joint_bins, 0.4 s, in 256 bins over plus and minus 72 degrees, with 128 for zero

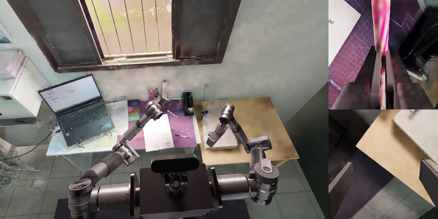R joints 151 -65 -117 -107 69 141 15, 342 -311 146, 0 0 -100, 66 -75 0, 52. L joints -132 -109 138 -78 -11 86 -101, 628 -16 159, 44 -35 -83, 56 -61 56, 2. Camera -159 38 1314, 56 -3 -83, -8 -100 -2

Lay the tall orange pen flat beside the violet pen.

128 128 128 128 128 128 128 163 132 121 130 148 115 116 94 0
